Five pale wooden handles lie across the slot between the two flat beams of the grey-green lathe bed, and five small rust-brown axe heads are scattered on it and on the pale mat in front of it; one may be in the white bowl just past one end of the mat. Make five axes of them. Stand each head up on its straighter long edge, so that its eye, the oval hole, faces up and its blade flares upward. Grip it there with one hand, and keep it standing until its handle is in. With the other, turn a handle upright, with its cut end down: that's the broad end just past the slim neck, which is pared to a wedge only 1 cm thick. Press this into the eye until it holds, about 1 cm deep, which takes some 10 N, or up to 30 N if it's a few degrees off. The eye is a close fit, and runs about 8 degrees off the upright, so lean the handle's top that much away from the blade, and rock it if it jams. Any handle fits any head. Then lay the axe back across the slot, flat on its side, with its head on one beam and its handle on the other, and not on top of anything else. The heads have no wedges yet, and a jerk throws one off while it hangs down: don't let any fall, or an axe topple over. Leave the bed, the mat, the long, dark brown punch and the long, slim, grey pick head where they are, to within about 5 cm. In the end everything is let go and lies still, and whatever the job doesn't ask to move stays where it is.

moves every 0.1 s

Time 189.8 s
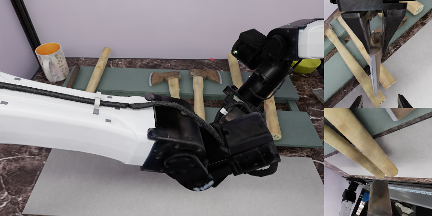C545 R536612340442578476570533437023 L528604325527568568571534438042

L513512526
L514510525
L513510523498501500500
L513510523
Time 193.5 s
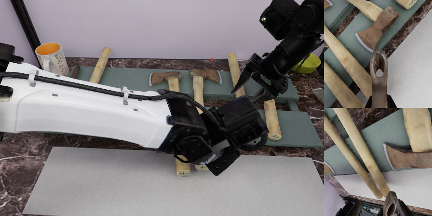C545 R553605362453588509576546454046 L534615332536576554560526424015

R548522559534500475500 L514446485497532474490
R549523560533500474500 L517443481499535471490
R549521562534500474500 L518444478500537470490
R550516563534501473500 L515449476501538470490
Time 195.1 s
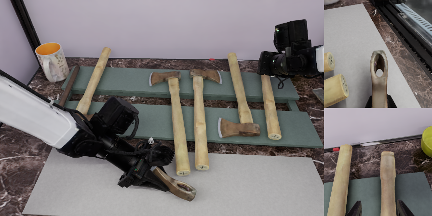C545 R589616413508557581599508485046 L506631314580549465460501408015

R517517498500506493500 L489508488502516480490
R517518497499506494500 L496507487501512485490
R516519497499506494500 L498509488500509489490
R516519497499506494500 L496507488498506493490
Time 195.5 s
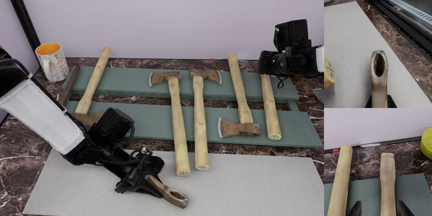C545 R589616414508557582599507485046 L504637314581543461455504411015

R516519497499506494500 L492509487496504498490
R515518497499506495500 L490509487496503501490
R512514498499505496500 L490510487496502503490
R507506499500503497500 L490510487496502502490
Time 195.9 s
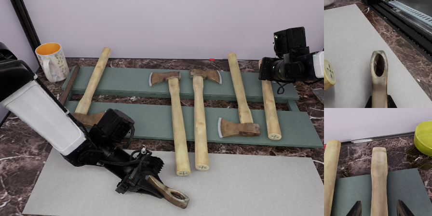C545 R593621412514558580598503481046 L505637314581542460454505411015

R503499501 L490510487496502502490
R500497501 L490510487496502503490
L490510487496502503490
L490510487496502503490
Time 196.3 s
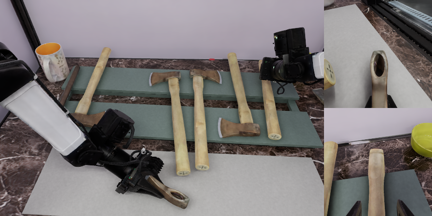C545 R594620413516557581598502480046 L504637313582542460454506411015

L490510487496502503490
L490510487495502503490
L491510488494502504490
L491509489493501505490
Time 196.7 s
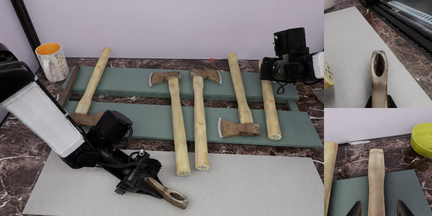C545 R594620413516557581598502480046 L504637313582541461453509412015

L492509490493501505490
L492509490493501505490
L492509490493501505490
L493508491494501505490
L493508491494501505490
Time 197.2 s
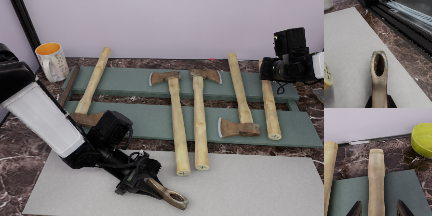C545 R594620413516557581598502480046 L504637313582540460453509412015

L493508492494500505490
L493508491494500505490
L494508493495500505490
L495507494495500504490
L495507495495500504490
